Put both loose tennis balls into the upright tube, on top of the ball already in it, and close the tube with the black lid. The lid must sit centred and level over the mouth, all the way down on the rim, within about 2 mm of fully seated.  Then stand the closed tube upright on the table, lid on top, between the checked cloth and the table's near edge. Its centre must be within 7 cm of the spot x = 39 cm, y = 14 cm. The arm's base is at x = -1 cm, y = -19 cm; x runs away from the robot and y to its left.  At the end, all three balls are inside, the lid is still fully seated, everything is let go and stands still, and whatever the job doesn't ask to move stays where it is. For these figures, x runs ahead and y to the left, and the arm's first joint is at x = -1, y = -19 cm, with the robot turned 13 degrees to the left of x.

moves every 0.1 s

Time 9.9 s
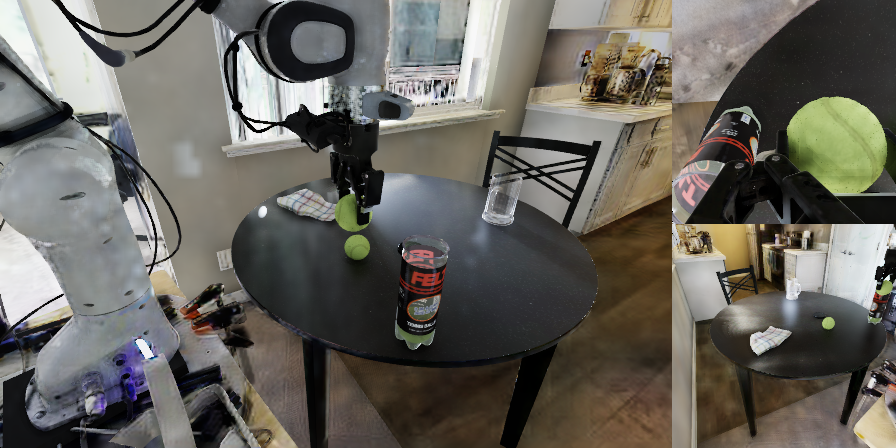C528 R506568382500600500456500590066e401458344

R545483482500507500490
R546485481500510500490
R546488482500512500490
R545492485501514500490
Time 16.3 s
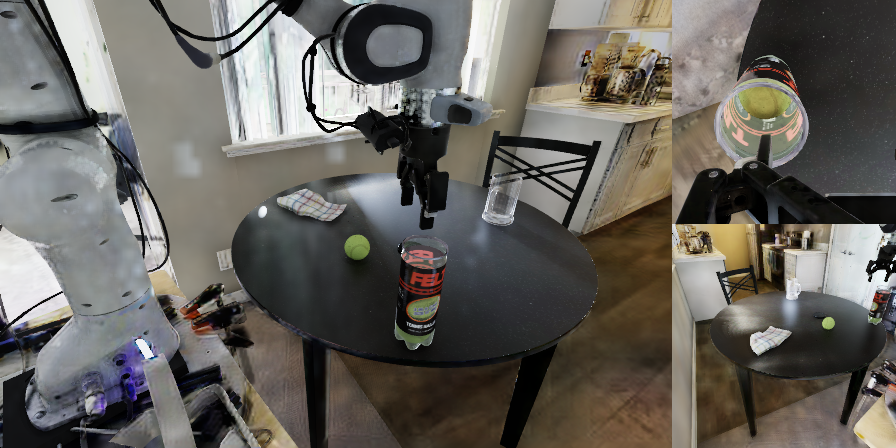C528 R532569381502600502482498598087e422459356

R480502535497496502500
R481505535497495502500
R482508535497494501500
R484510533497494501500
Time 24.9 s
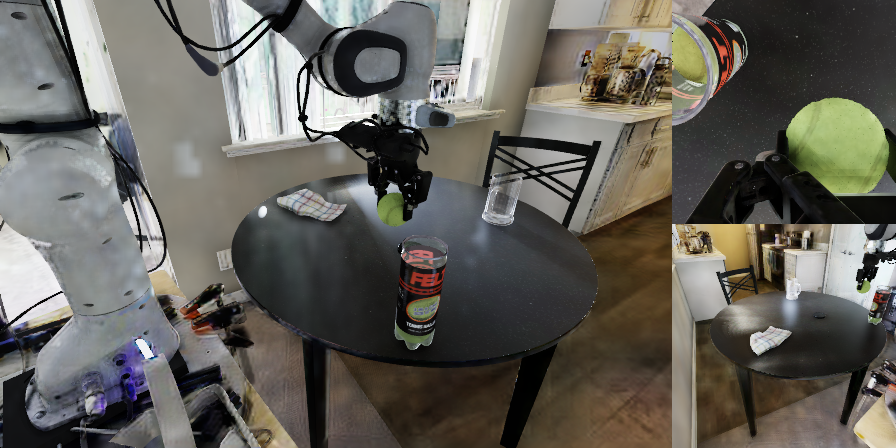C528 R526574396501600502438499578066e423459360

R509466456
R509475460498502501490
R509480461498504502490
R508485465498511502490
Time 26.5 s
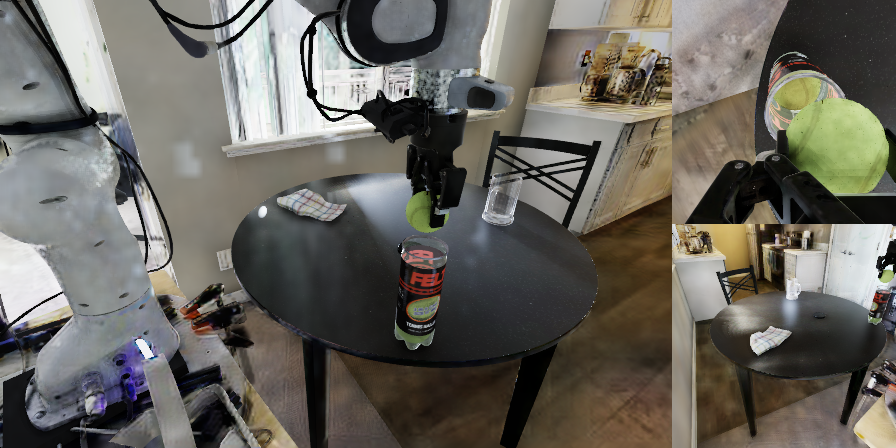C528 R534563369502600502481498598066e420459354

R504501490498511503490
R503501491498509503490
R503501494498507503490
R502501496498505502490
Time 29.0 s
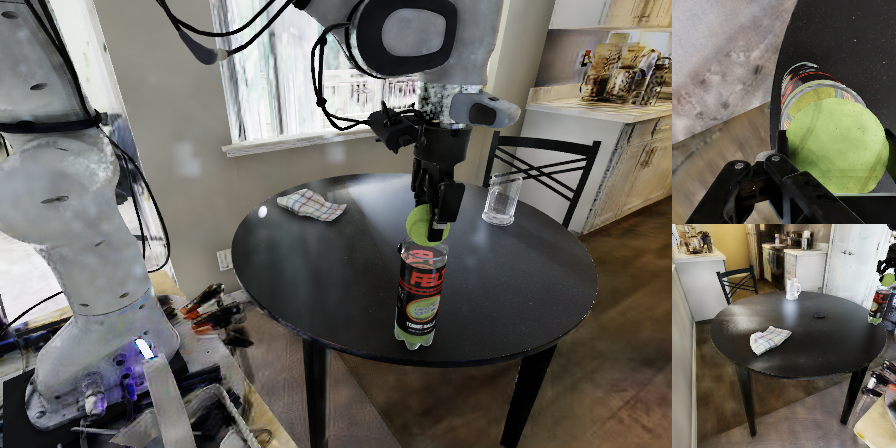C528 R534568366497600499491501600066e424459355

R503524501501499497490
R503521501501499497490
R503514502502499497490
R503509502502499497490
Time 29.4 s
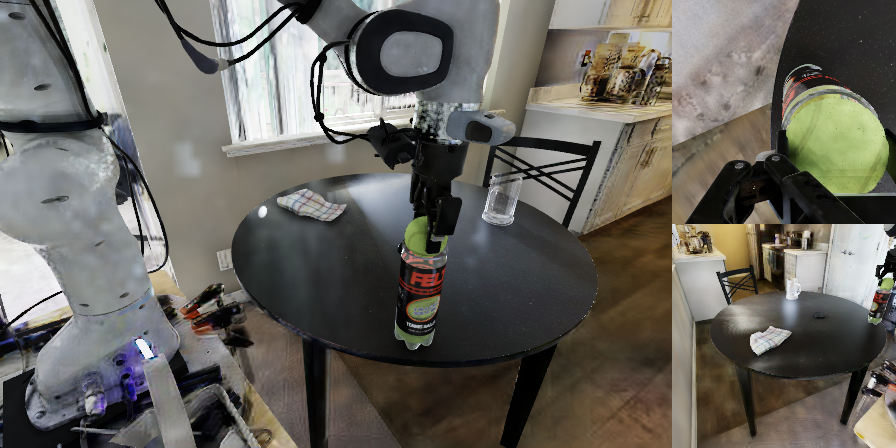C528 R534573366497600498491502600066e426460356

R503506502502499497490
R503505502502499497490
R503505502502499497490
R503505502502499497490
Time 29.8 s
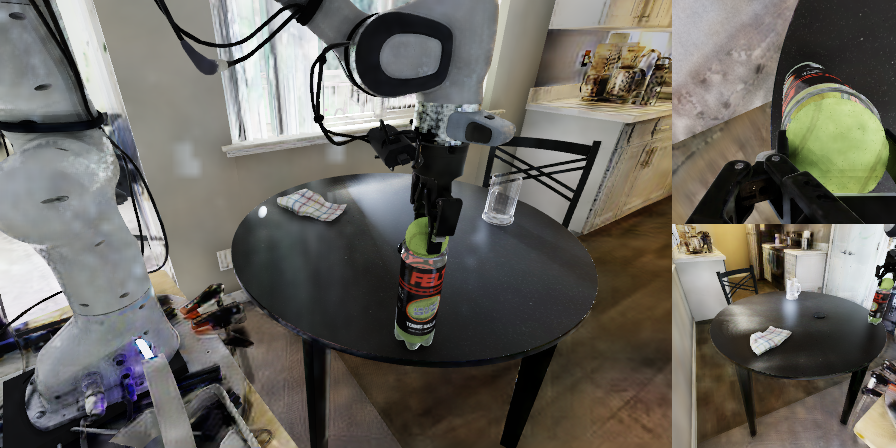C528 R534573366499600498491502600066e426460356

R501505502502499498522
R500503502502499499521
R500501502502500500522
R500499502502500500515
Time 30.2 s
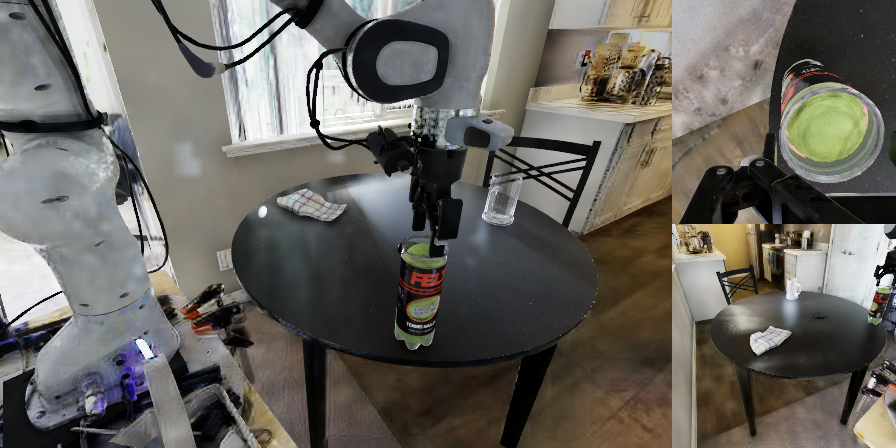C528 R535575366500600499490501599084e426460356

R500499501501500500506
hold
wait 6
R500491504500499500500
R501482508500497500500
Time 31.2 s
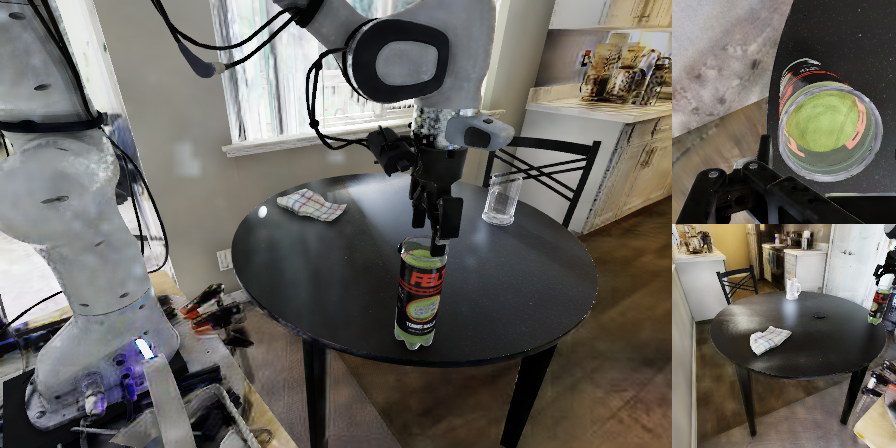C528 R535574367500600500489500599087e426460356

R503481519500489500500
R503482530500482501500
R503488539499477502500
R503494543499474503500
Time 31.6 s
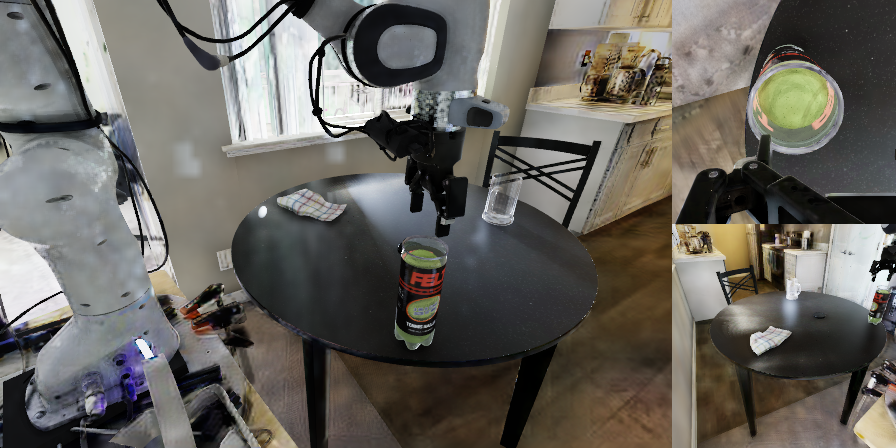C528 R536569375503600501472500596087e425460357

R505501545498474503500
R507508544498474503500
R509516543498481503500
R510522542498487503500
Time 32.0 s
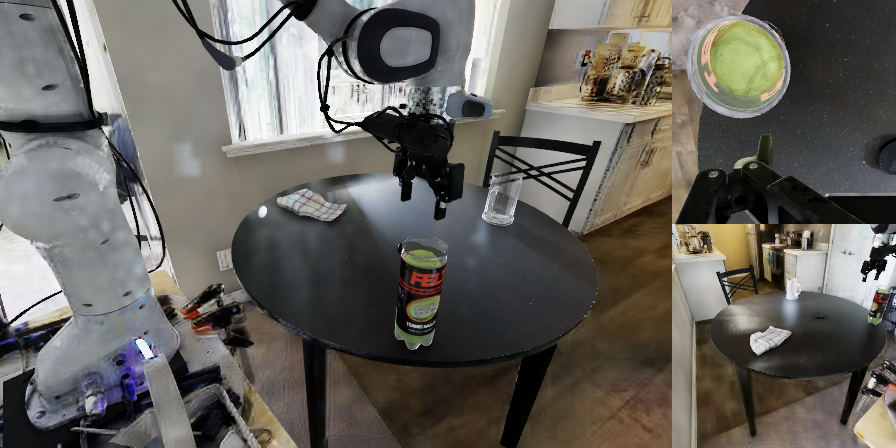C528 R537570389502600501450500587087e427461361

R511525539498493503500
R513528539498496502500
R515531539
R515532538
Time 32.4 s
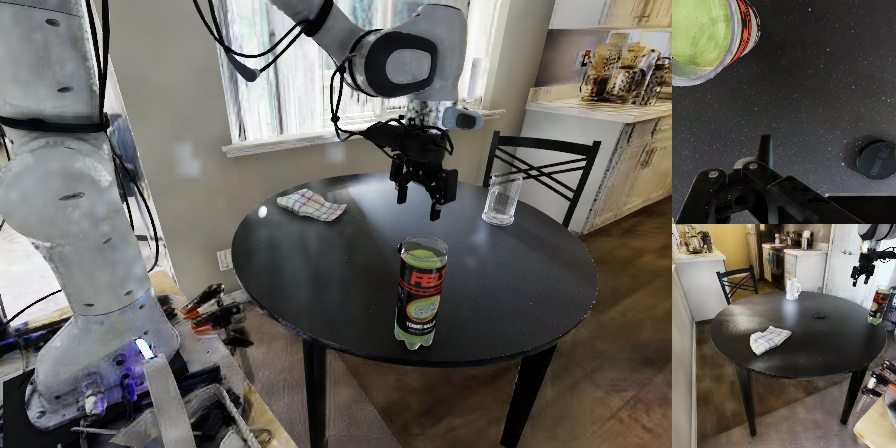C528 R538577400500600501445499583087e433463366

R515534538
R514535539
R514534538
R513535539
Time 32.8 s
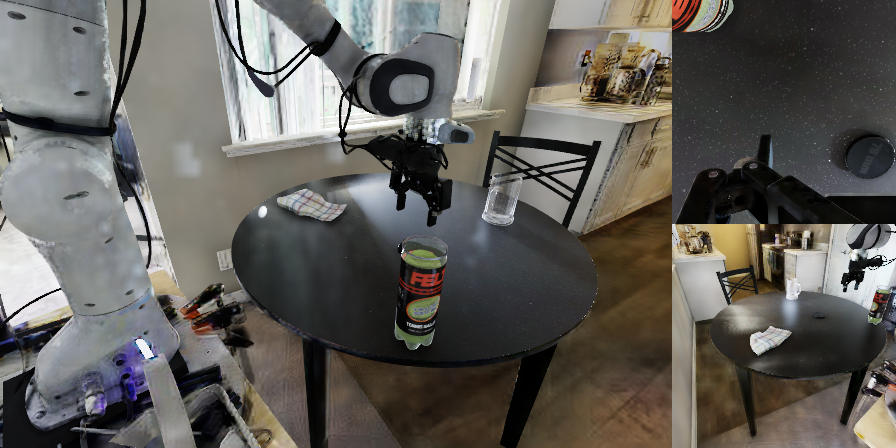C528 R540586410500600501444500583087e440467372

R514535540
R513534539
R513536539
R513537540
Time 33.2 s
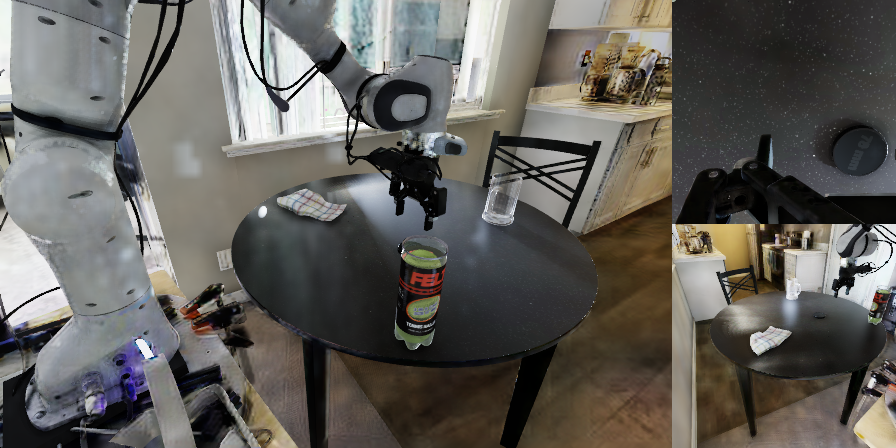C528 R542594421500600500444500583087e445472379

R513536538
R513538539
R513539539
R512539538
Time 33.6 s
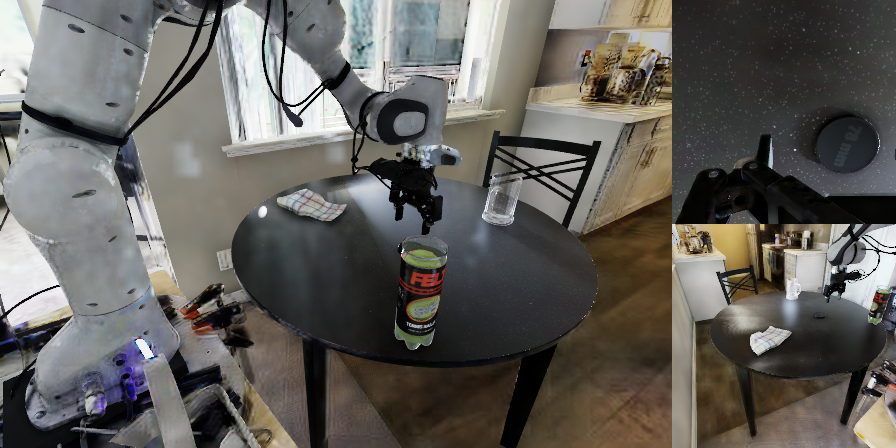C528 R544603431500600500444500583087e451479385

R511537535
R510534530
R509530525
R508526520
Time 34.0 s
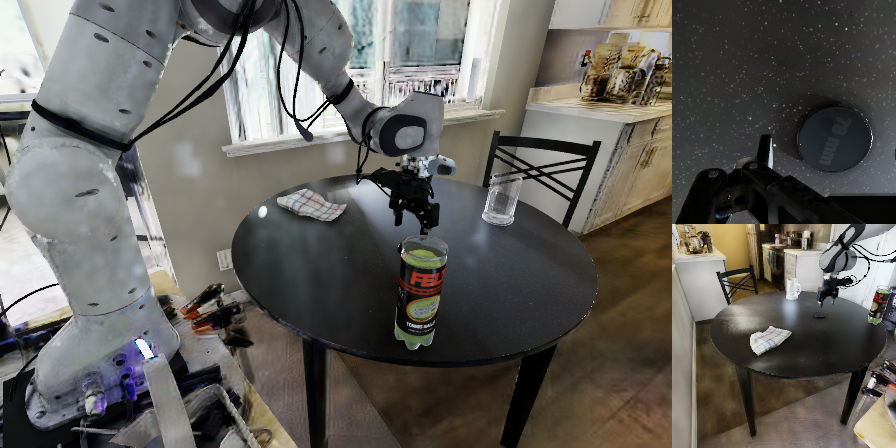C528 R546611438500600500444500583087e455485390

R507522517
R505519515
R504516513
R503515512
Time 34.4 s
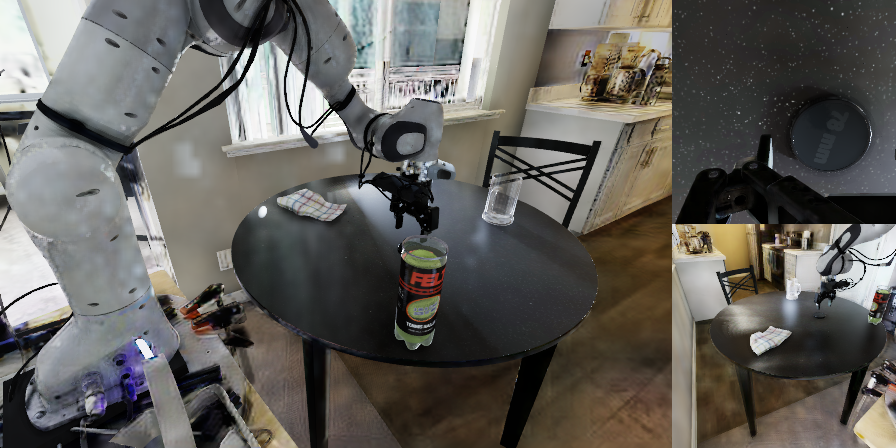C528 R547614441500600500444500583087e457488392

R503515511
R502515511
R502516511
R501514509
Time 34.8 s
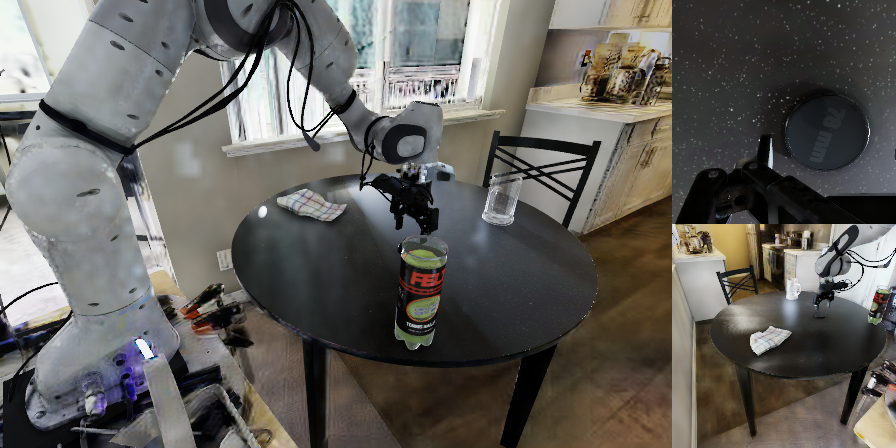C528 R547616443500600500444500583087e458490393

R501512507
R501510506
R501509505
R500508505
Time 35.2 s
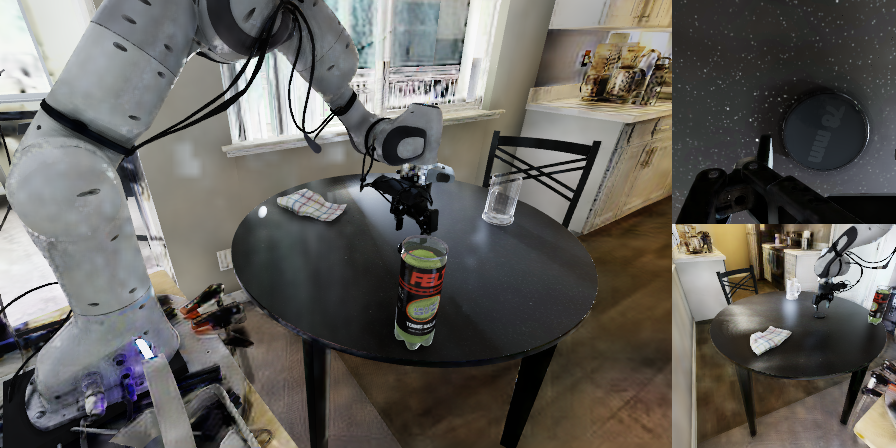C528 R547617444500600500445500583087e458491394

R500508504
R500506502
R501503501
hold
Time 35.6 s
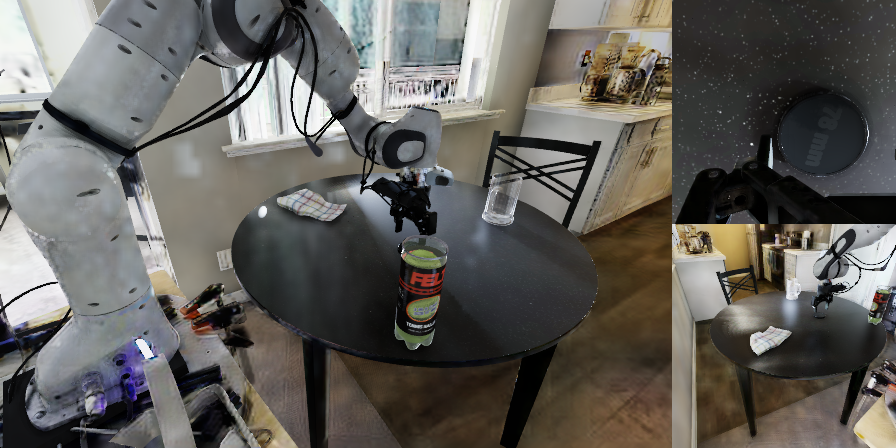C528 R547619445500600499446500584087e459493394

hold
R500498499
R499499498
R499499498
R499499498
R499499498
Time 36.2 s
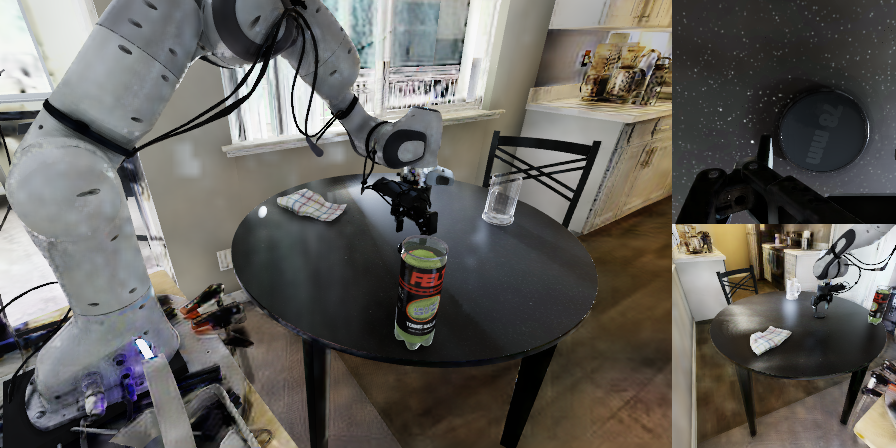C528 R548619445500600500446500584087e459493394

R499499499
R498499499
R498499499
R498499499
R501505501
R503511502
R504516503
R506520503
R508521504
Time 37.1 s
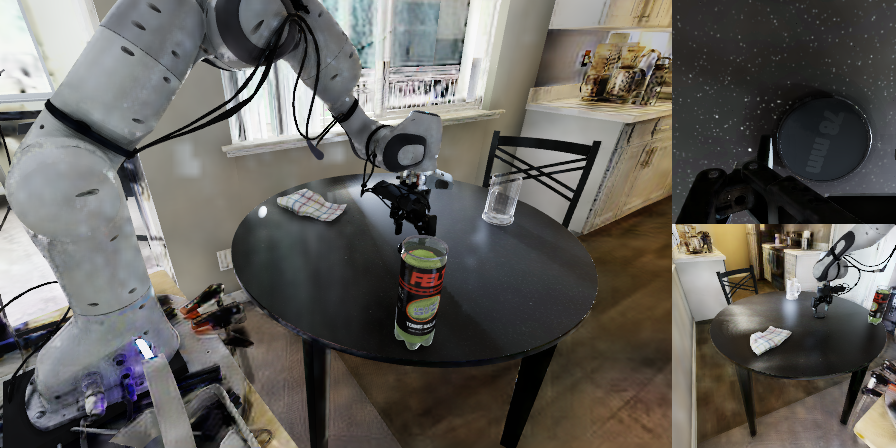C528 R547622445499600499446500584087e460494395

R508520504
R508519504
R507519504
R507515504
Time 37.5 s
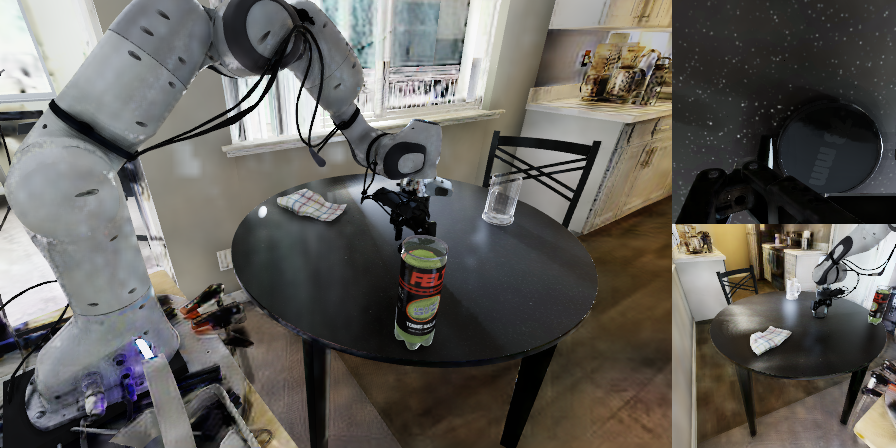C528 R548627445499600499446500584087e462497396

R507512504
R507508504
R506505504
R506504504
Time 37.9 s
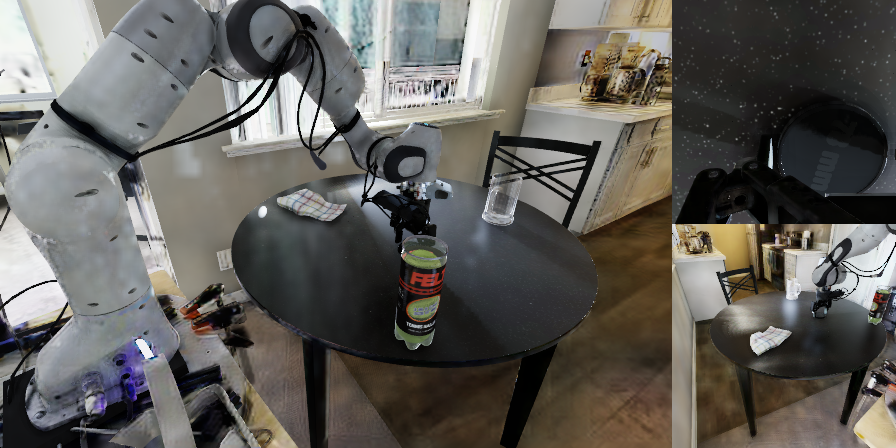C528 R548628445499600499446500584087e462498396

R506504504
R505504503
R503504502
R502503501501500500460
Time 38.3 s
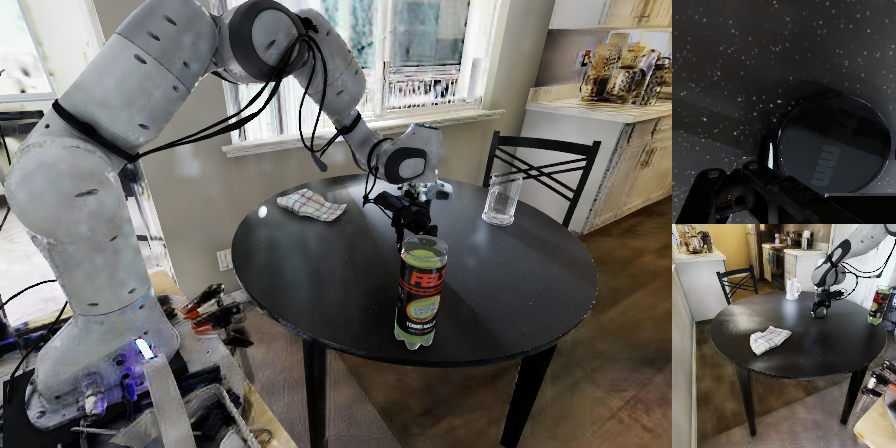C528 R549629446500600499446500584086e463499396

R500501500501500500460
R500499500501499500460
R498500500500499500460
R498500500500499500460
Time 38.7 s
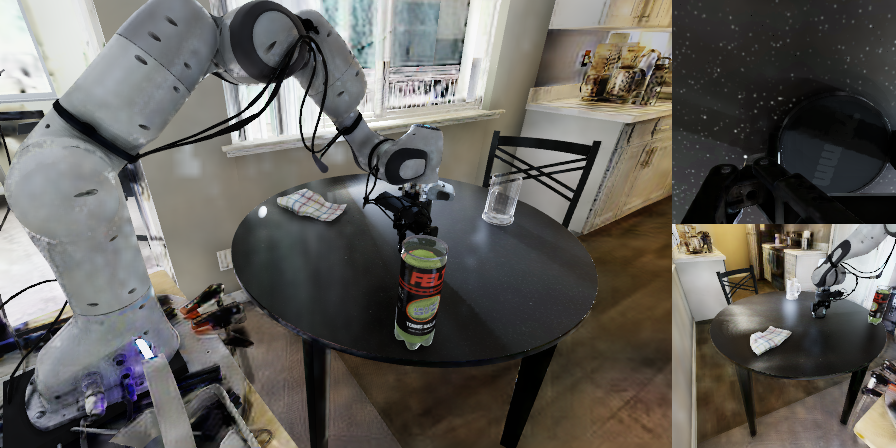C528 R550629446500600500446500584077e463500396

R498500500500499500460
R498500500
R498500500
R498500499
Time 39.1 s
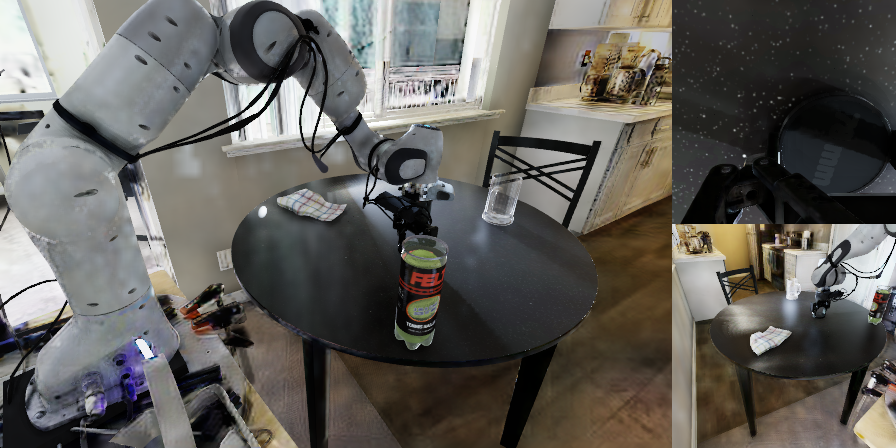C528 R550629446500600500446500584077e463499396

R498500499
R498489498
R498478497
R496462488
R494447479
R489438460
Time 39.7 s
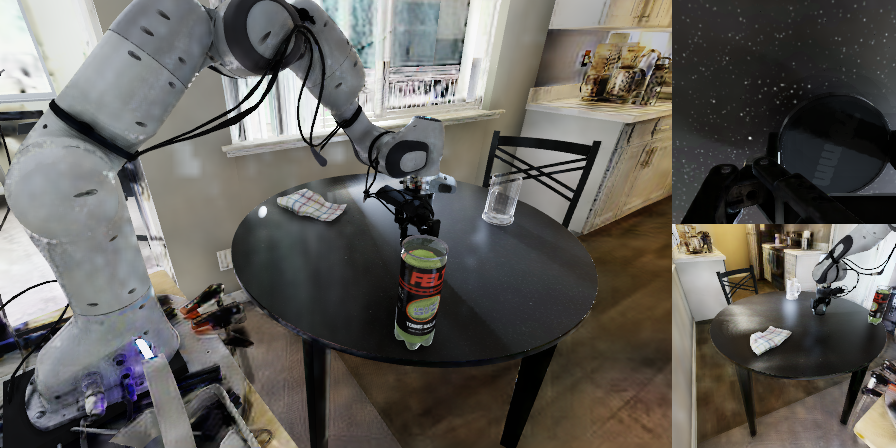C528 R551623446502600502446500584077e461495394

R483433444
R482449450498501503490
R478450445498501503490
R476451442497500503490
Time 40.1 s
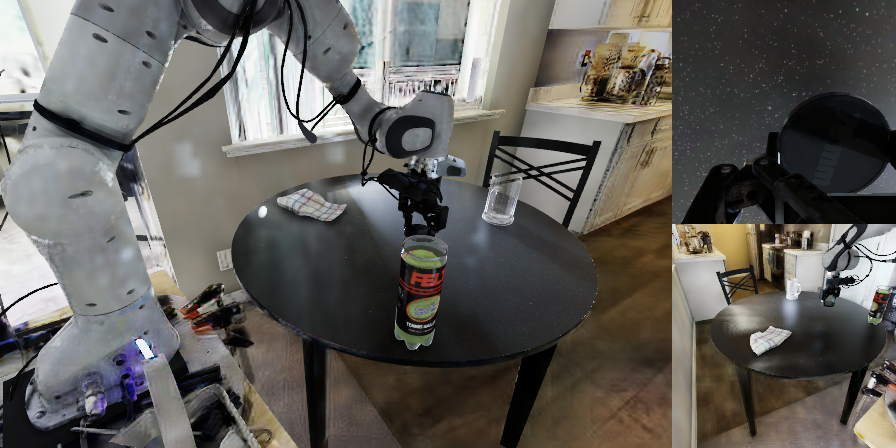C528 R550608433502600502446499584077e455483386

R476447436497500502490
R476441431497500502490
R479453447497500502490
R478452446497499502490
